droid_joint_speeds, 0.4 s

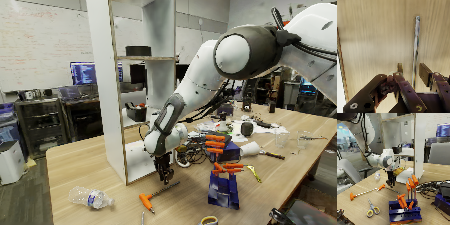R joints 10 50 -3 -99 0 148 -85, 637 67 46, -2 -5 -100, -100 -2 2, 29. Camera 80 429 587, 78 -55 -29, -58 -82 -1

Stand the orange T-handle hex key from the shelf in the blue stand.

[0.70, 0.23, -0.45, 0.27, -0.39, -0.39, 0.71, 0.65]
